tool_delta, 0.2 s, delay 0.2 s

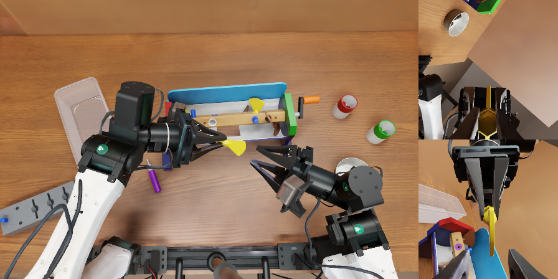R 106 590 171, -91 -1 41, 26 -77 58, 34. L 20 585 207, 92 37 10, 24 -77 59, 13. Camera 917, 1 94 33, 100 -1 0

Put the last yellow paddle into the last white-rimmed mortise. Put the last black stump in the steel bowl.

R504503500499500499499 L501498501500500500487
